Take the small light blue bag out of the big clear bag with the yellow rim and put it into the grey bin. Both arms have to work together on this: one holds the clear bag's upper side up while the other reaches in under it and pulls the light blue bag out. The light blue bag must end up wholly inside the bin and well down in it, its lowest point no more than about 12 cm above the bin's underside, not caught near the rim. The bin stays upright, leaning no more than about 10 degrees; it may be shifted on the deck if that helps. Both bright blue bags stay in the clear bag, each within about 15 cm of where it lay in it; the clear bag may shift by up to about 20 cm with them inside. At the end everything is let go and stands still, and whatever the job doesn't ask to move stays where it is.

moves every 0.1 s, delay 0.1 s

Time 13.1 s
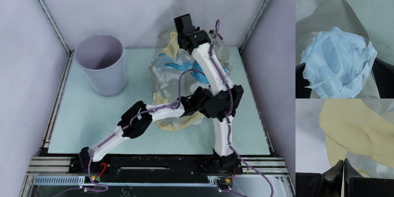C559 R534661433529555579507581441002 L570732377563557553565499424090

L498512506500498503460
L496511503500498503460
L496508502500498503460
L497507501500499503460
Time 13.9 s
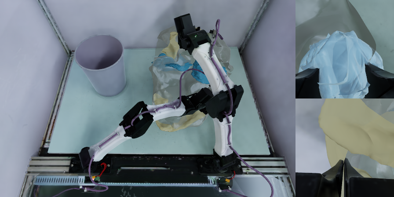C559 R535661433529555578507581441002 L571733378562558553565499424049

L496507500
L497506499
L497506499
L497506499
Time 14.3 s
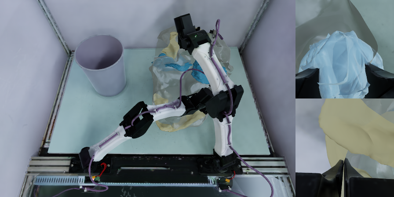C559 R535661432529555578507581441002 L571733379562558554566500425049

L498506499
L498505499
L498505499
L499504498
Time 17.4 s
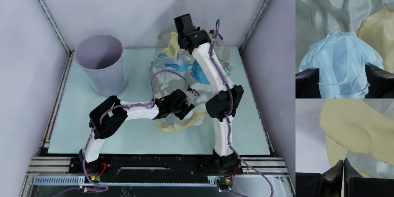C559 R535661432529555578507580441002 L537725366566562543555501416049

L502434505509502483490
L494431510508500484490
L476428511507498487490
L477430511507497488490
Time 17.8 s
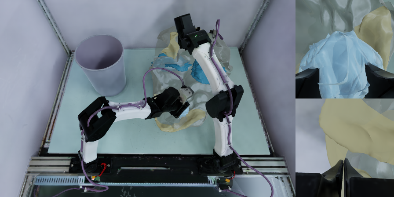C559 R535661432529555578507580441002 L532718365568558544555500416049

L474418519507494488490
L475418523507493490490
L468420527504491493490
L477427525505492492490
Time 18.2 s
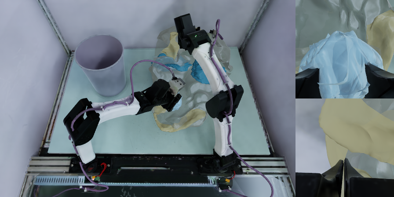C559 R535661432529555578507580441002 L521706370566557550560500420049

L476419525506492491490
L473418523506492492490
L479429518506493492490
L473422523507491492490
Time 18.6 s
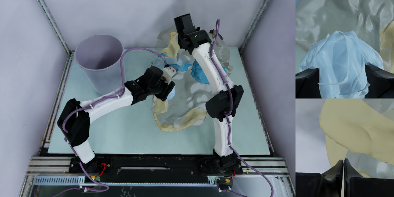C559 R535661433529555578507580441002 L514696377561558554566500425049

L469419523507490492490
L477428517506493493490
L471422522507491492490
L467424521506490494490
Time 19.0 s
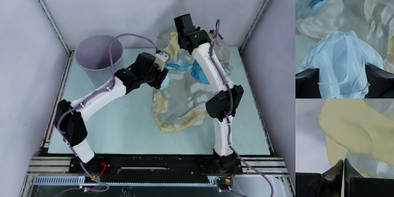C559 R535661433529555578507580441002 L505681386555557560574500432049

L474434515506492494490
L470431521506491494490
L464443522503489497490
L454441527502487498490
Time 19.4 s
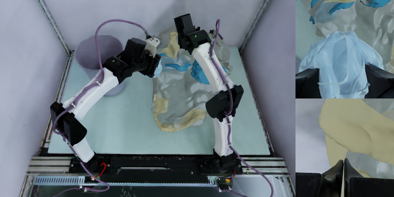C559 R535661433529555578507580441002 L496667392551556566579500439049

L449448527502486497490
L450459519501487498490
L455469513500488499490
L471475507501492498490
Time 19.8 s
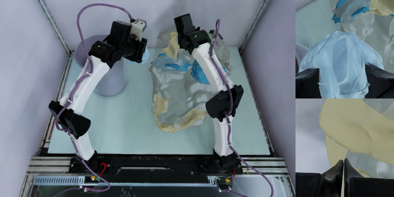C559 R535661433529555578507580441002 L480656401540557571587500451049

L471478508502492498490
L466480509502491498490
L458478513503488497490
L467476512505490496490
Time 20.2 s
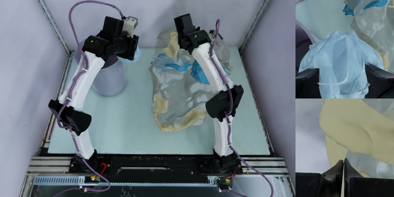C559 R535661433529555578507580441002 L470657404532563571591500459049

L467478510505491497490
L468479510505491497490
L462480513505489497490
L468479512506491497490
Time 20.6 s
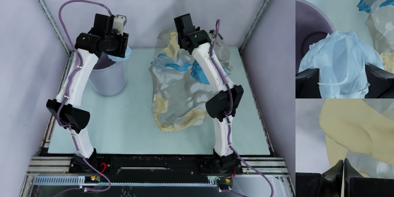C559 R535661433529555578507580441002 L460658406525566571594500467049

L468480512506491497490
L470479512506491498490
L467478513507490498490
L468478513507491498490
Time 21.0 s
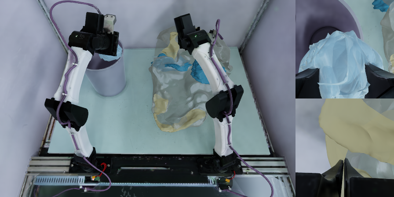C559 R535661433529555578507580441002 L448661410517569571597500477049

L472479510507492498490
L479477509507494498490
L484476508508495498490
L486476508508495498490
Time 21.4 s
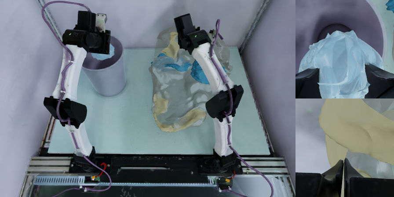C559 R535661433529555578507580441002 L439662412511570570599500485049

L488476506508496498490
L490475506508496499490
L490475507509496499490
L490476507509496499490
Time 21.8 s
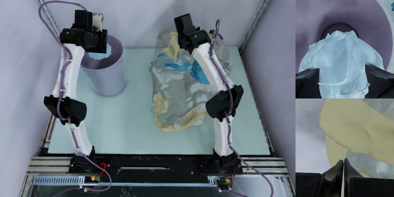C559 R534661433529555578507580441002 L435662413509571569599500488049

L489476506509496499490
L491476506509497499490
L494476505509497499490
L498475505509498498490
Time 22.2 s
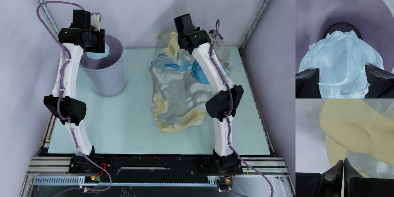C559 R534661433529555578507580441002 L433663414507572569599500490049

L499474505510498498490
L499474505510499498490
L499474505510499499490
L499474505510499499490
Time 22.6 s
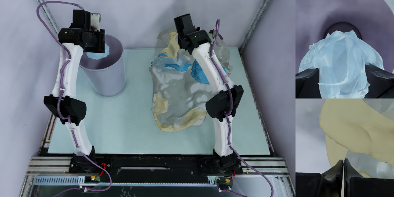C559 R534661433529555578507580441002 L433663414507572569600500490049

L499476504509499499490
L499481503507499499490
L499487501505499499490
L499490499503499499490
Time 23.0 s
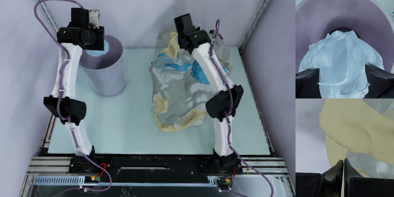C559 R534661433529555578507580441002 L433659415507568573600500490049

L499493498
L499496497
L500498498
hold
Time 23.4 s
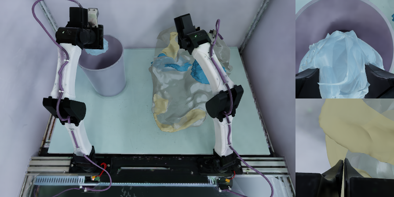C559 R534661433529555578507580441002 L432657415507566575600500491049

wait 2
L500502499
L500502499
L500502499
L500502499
L500502499
L500502499
L500502499
R499494501505500500498 L499517501
R498488502511501501498 L497532503497499500490
R498487502511501501498 L497533504
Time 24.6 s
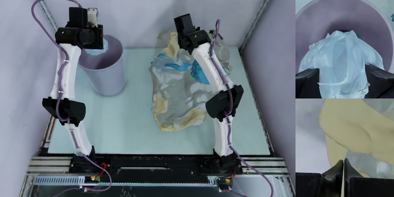C559 R535661433529554579507581442002 L432658415506567574600500492049

R497483495514501501498 L496534509499499500490
R496479491517501501498 L497535513500499500490
R495477487519502501498 L497538511
R494477481520501501498 L498540511498500500490
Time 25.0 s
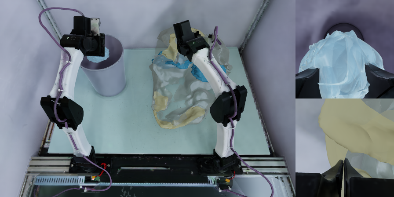C559 R534663432531549582507584447002 L431669414505571571600500493049

R494477477522502501498 L499541511497500500490
R496477476523502501498 L499538510496500500490
R496478475523502501498 L500545508493500501490
R496479475523502501498 L501554506490500501490
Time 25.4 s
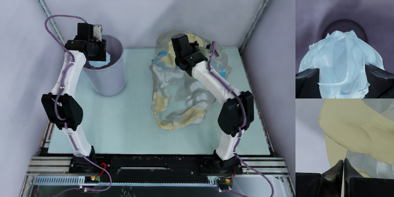C559 R532667424531539587510590457002 L430680415505573568600500493049

R497479477523502501498 L501559506488500501490
R498480475523502501498 L501568503485500501490
R498482475523502501498 L500570501484500501490
R499480477522503502498 L500562499485500501490
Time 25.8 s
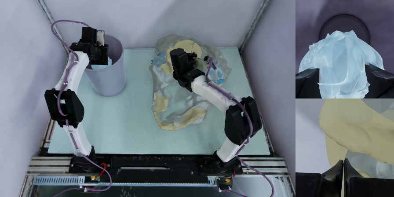C559 R531671417531529591512593466002 L430689416504578563600500493049

R499483476522503502498 L500560496485500501490
R499486474523502502498 L500559494485500501490
R501490472523502503498 L500560490484500501490
R501491472523502503498 L499561488483500501490
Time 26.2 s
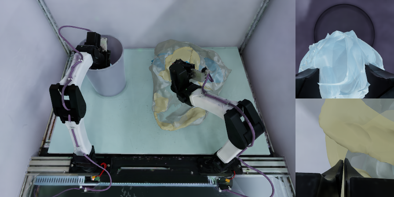C559 R529677410532517593515596478002 L430701416503584554600500493049

R500492475522502503498 L499560486483500501490
R500494477521502503498 L499558484483500501490
R500490484517502504498 L499548485486500501490
R501492487514501504498 L499544484486500500490
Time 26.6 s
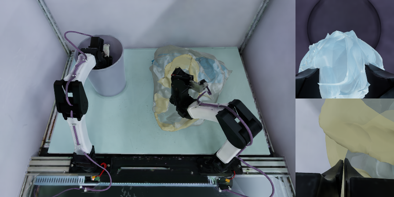C559 R529684402532502595519598492002 L430713415503589545600500493049

R501489489512501504498 L499541484487500500490
R501495489511500503498 L499541484487500500490
R499498490508499502498 L499539483488500500490
R499497492506499502498 L499535484489500500490
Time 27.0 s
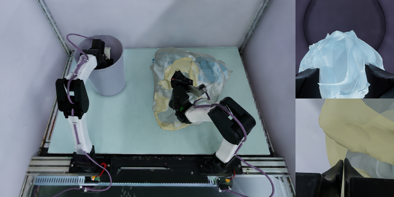C559 R529686400533496594519598498002 L430718414502591541600501494049

R498494493505499502498 L499530486490500500490
R498495494504499502498 L500526488491500500490
R497500494503498501498 L500526489491500500490
R498503495 L500525489492500500490
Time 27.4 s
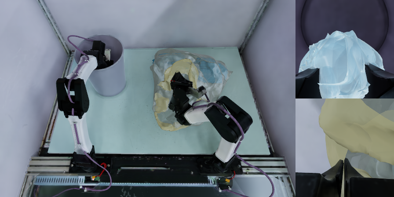C559 R529688399533494594520598499002 L430720413502592539600501494049

R497503495502498500498 L500522489492500500490
R497499495 L500515490494500500490
R498498495 L500506494
R498497495 L501501497
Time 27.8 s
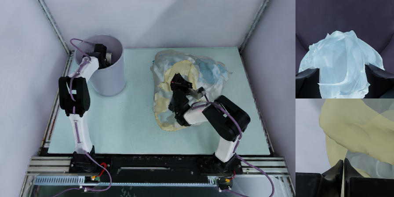C559 R529689399533494594520598499002 L429726411502594533600501494049

R498498495 L501499498
R498498496 L501499499
R498498496
R498497497
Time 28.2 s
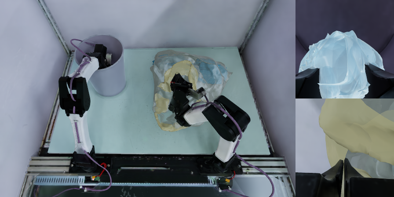C559 R529689398533494594520598499002 L429726410501595532600501494049

R498497498
R499497499
R499497500
R499498500
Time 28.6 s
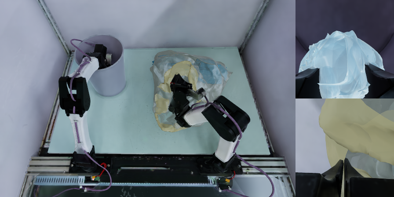C559 R529689398532493594521598500002 L430726410502595532600500494049

R499498500
hold
hold
hold
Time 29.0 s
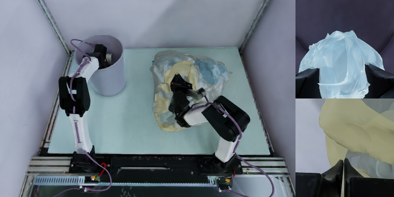C559 R528689397532493594520598500002 L430726410502595532600500494049

hold
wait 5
R500500500500500501540 L500499500501500500519
R500501499500500501540 L500499500501500500519
R500503498500500501540 L500499500501500500519
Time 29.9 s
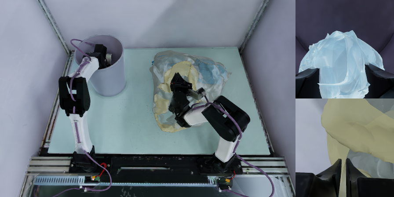C559 R528689397532493595520598500024 L430726410502595531600500494057

R500505496499500502540
R499509494498500503540 L500485505505500500500
R499513492498500504533 L501472509508500500500
R500517490497501504511 L501458514513500499500
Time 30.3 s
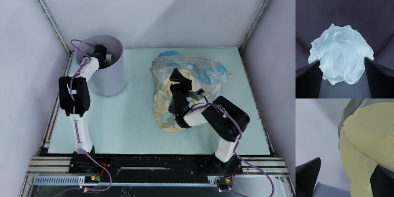C559 R527690396530494595518598501082 L430727409502595531600500494067

R502521489496502504505 L501446518517500499500
R502522489495502504500 L501436519520500499500
R503523490495503504500 L502432521521500499500
R504522491495503503500 L502433522521500499500
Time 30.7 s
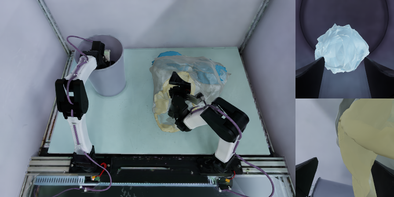C559 R526693393528496596514599500089 L430719410502593538600500494067

R505520492495503503500 L502434520521500499500
R505519493495503502500 L501435517520500499500
R505518494496503502500 L500434514520500499500
R502514487495502500500 L500430513521500499500
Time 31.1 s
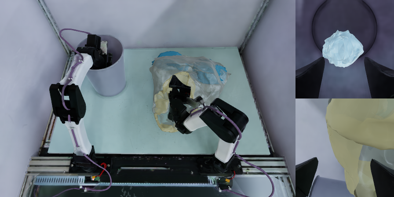C559 R525697391527500596510599497089 L430703414503585552600500494067

R500511480494501498500 L501429511520500499500
R498508474493500497500 L501429510520500499500
R499502472494500497500 L501429507520500499500
R500501472494501497500 L500433501519500499500
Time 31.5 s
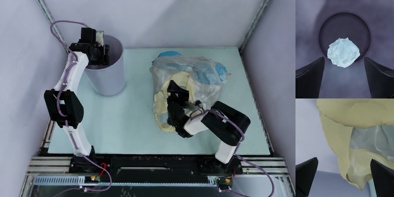C559 R522700385523504597511599493089 L430687416504577564600500494067

R501505472493501495500 L499434497518500499500
R502508472492501494500 L499435491518500500511
R504509474492502494500 L499438486517500500511
R506509477493502494500 L498445483515500500508
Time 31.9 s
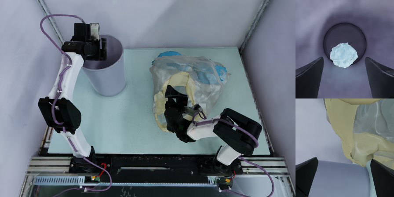C559 R519699377518508598511599490089 L429675414505569572600499494070

R508510481494503493500 L499456484512500500500
R510508489496504494500 L499470485509500500513
R512506495497506495500 L499482487505500501512
R513503499499506496500 L499488488503500501509
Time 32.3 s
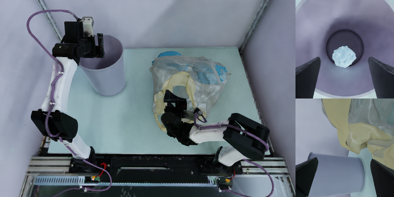C559 R517700370515513598514598485089 L429660408505559580600499494085

R512500500500506497500 L499488490504500501500
R510497500501506498500 L500489490503500501500
R510497500501506498500 L500489490503500501500
R508496500501505498500 L500488492504500501500
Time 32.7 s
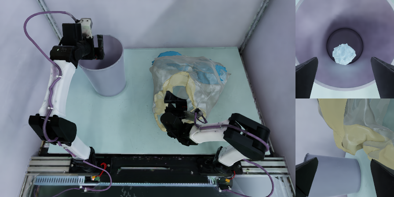C559 R518702370517514597516597483089 L429658405505558581600499494090

R505496501501503499500 L500489491503500501500
R502495501 L500490492503500501500
R499497501 L500491495503500501500
R498497501 L501493497
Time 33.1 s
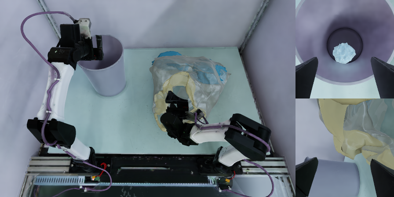C559 R520701370521513597517597483089 L428656402506557582600499494090

R498498501 L501495498
R498498501 L501496499
R498499501 L501496500
R498499501 L501495500
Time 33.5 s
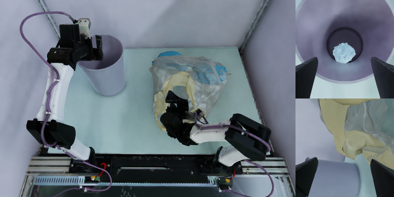C559 R520701370521513597517597483089 L428656402506557582600499494090

L501494500
L500495500
L499495501
L499497501
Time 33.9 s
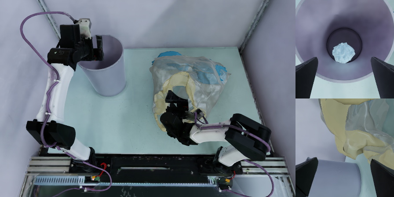C559 R520701370521513597517597483089 L429656401506557582600499494090

L499498502
L500499502
L500499502
L500499502
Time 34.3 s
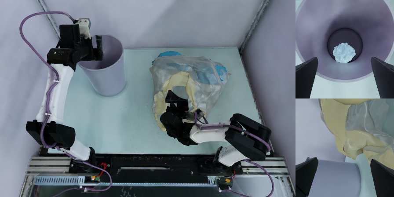C559 R520701370521513597517597483089 L429655401505556583600500494090

L500499502
L500499502
hold
hold
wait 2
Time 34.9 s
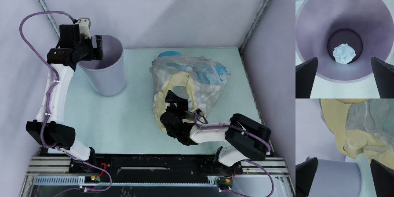C559 R520700370520513597517597483089 L429655402505556583600500494090

hold
hold
hold
hold
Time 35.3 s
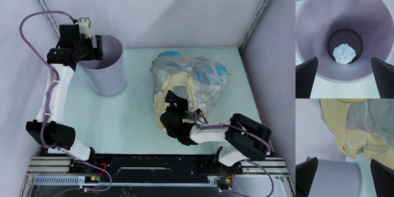C559 R520700370520513597517597483089 L429655402505555583600500494090

hold
hold
hold
hold
